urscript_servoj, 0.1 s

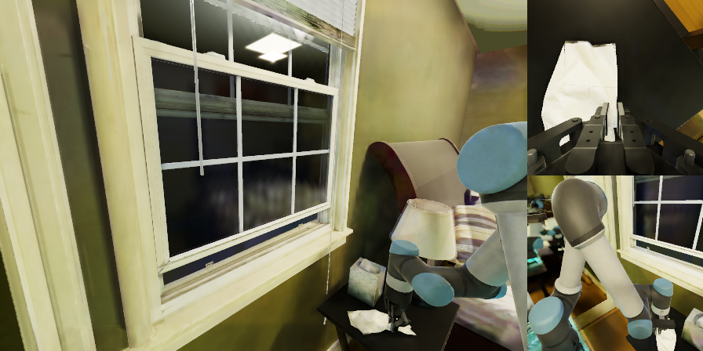R joints -223 -66 132 -156 -90 91, 407 -196 71, 0 1 -100, -72 70 1, 9. Camera 228 541 718, 75 -63 -20, -64 -77 0
servoj([-3.8898, -1.1490, 2.3009, -2.7144, -1.5721, 1.5929])
rq_move(227)

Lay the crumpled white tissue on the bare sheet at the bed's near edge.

servoj([-3.9224, -1.3000, 2.2886, -2.5592, -1.5720, 1.5604])
rq_move(254)
